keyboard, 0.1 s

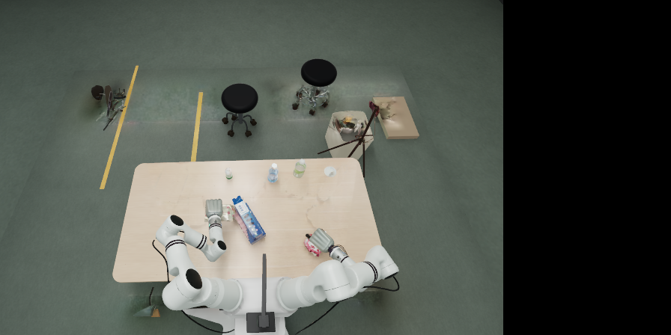R 350 1382 353, 0 100 0, -74 0 67, 98, tips -28 76 134, -32 164 131, -37 89 85, -45 91 64, -61 91 54. L -162 1299 475, 9 100 1, -8 0 100, 73, tips -6 87 128, 6 151 137, 16 87 86, 30 90 69, 48 90 62. Camera 1440, 0 87 50, 100 0 0

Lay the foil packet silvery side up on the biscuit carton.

R> z5 L> d9 r12 e4 x10
